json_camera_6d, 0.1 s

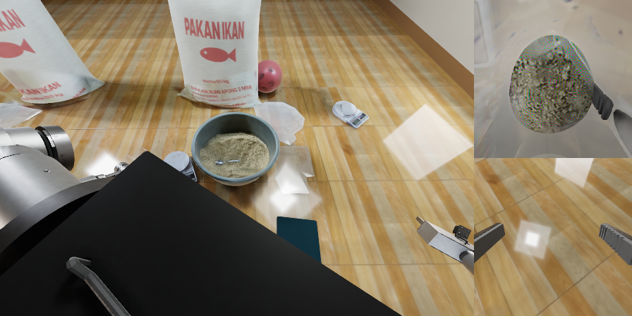R 649 229 670, 40 -12 91, 82 48 -30, 92. L -330 196 962, 20 51 84, 31 78 -55, 58. Base. Head 34 54. Camera 954, -1 -57 -82
{"right": {"position": [0.649, 0.229, 0.670], "rotation": [0.403, -0.868, -0.291, 0.823, 0.483, -0.299], "gripper": 0.092}, "left": {"position": [-0.330, 0.196, 0.962], "rotation": [0.928, -0.373, -0.001, 0.311, 0.776, -0.548], "gripper": 0.058}, "base": [0.000, 0.000, 0.000], "head": [0.600, 0.948]}

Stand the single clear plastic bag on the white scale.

{"right": {"position": [0.649, 0.229, 0.670], "rotation": [0.404, -0.867, -0.291, 0.823, 0.484, -0.298], "gripper": 0.092}, "left": {"position": [-0.327, 0.193, 0.956], "rotation": [0.928, -0.372, -0.005, 0.308, 0.776, -0.550], "gripper": 0.016}, "base": [0.000, 0.000, 0.000], "head": [0.599, 0.948]}
